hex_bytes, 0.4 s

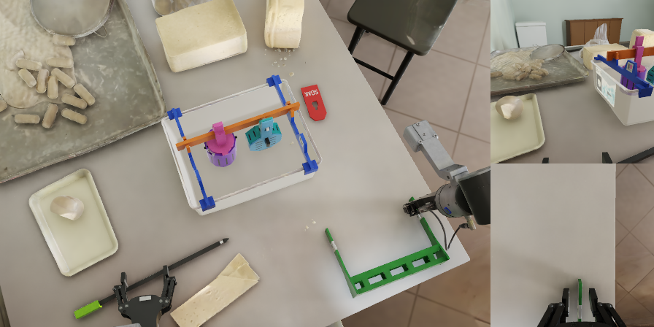R 340 939 241, -5 98 17, 94 -1 34, 25. L -185 918 98, -14 31 94, 99 0 14, 70. Camera 968, 0 94 33, 100 0 0

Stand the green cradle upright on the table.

8017FD889800800800A76800800800800800800000
